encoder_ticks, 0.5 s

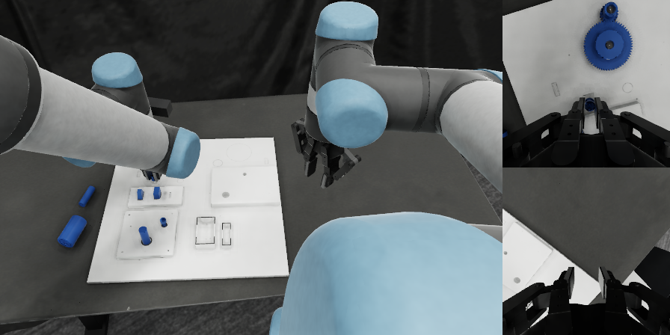R joints -193 -110 133 -113 -90 43, 340 -191 178, 0 0 -100, -83 -56 0, 30. L joints -209 -72 122 -146 -89 -8, 509 129 44, 9 -4 -100, -36 -93 0, 12. Camera -130 2 726, 67 -10 -74, -15 -99 0
-149,799,3559,761,1026,2538,30,-326,1230,3442,385,1030,1960,12

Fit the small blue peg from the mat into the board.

-149,799,3559,761,1026,2538,30,-326,1231,3439,388,1030,1961,27
